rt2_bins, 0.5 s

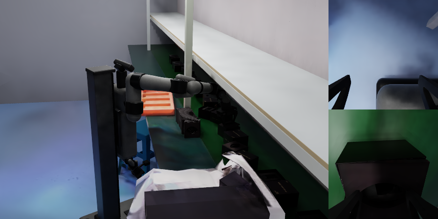R 523 -353 77, 13 -15 -98, 97 -20 16, 55. L 278 216 -494, 53 0 -85, 0 -100 0, 89. Base. Camera -819 -1685 840, 52 78 -34, 83 -56 0

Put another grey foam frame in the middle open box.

0 123 132 119 156 149 127 76 128 128 128 128 128 128 3 128 128 128
